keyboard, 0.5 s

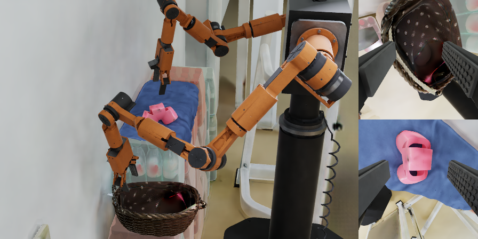R -76 872 1914, -16 96 25, -31 -28 91, 68. L -162 1050 1553, 15 92 36, 40 -39 83, 56. Camera 1264, 0 47 88, 100 0 0

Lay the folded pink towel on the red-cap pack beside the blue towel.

R> a2 r1 w1 x1 L> a12 f51 s42 k1 e4 l2 z2
